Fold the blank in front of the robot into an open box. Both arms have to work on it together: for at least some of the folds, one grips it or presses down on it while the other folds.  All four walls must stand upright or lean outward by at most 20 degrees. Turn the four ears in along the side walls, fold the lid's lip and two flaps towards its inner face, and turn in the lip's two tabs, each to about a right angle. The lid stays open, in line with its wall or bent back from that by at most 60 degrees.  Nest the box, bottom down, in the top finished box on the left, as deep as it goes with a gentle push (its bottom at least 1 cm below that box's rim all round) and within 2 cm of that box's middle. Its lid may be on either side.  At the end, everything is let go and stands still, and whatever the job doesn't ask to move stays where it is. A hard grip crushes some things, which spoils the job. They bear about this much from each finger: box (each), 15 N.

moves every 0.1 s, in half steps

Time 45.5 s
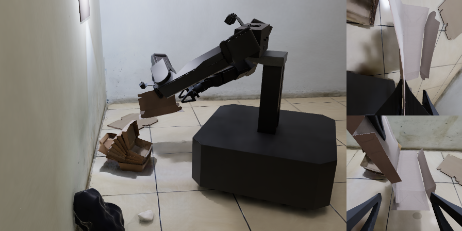C520 R509655734418556487483498598090e606609786 L482647718507595529479473594001e489599637

R495544503525496497516
R491546511526498500500
R485536519525498504500
R477512538524500509500
R472500547520504511500
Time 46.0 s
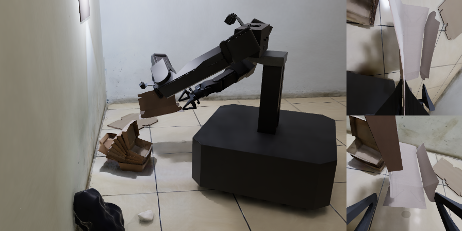C520 R509663737417555495480478596099e603610785 L482647718507595529479473594001e489599637

R473490553514504508500
R479492552508504506500
R482496547497506503500
R484504539490508500500
R485504531483510499500
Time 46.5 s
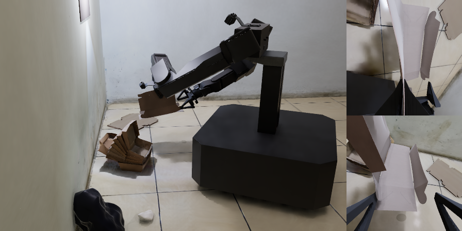C520 R507664742416553494483482597099e604609786 L482647718507595529479473594001e489599637

R490510525476510498500
R495508493473504499500
R505512463471500495500
R502506468481498498500
R490498487495500503483
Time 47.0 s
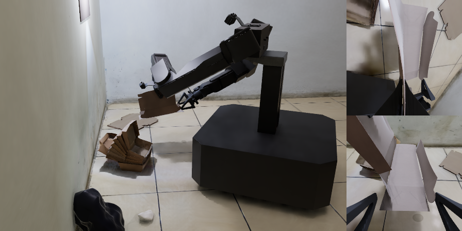C520 R508666737417554484483503599095e605610785 L482647718507595529479473594001e489599637

R485496506503504503483
R481498505503504503476
R476496504502504501487
R474498507502504501480
R471498510502502504488
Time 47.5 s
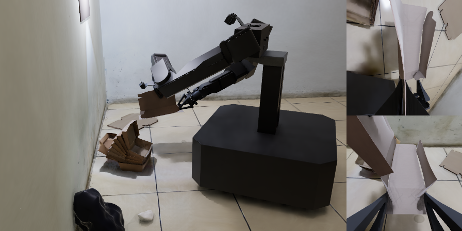C520 R507667736417554485484503599058e604612784 L482647718507595529479473594001e489599637

R468496510502502504480
R466494514503504503487
R466492511503502503493
R470492509
R474494513
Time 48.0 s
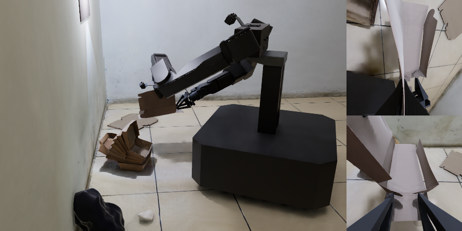C520 R504667736417554486485502599040e602613784 L482647718507595529479473594001e489599637

R480494509
R501486508500500503500
R519478505500498503500
R536478506
R541482500498498499500
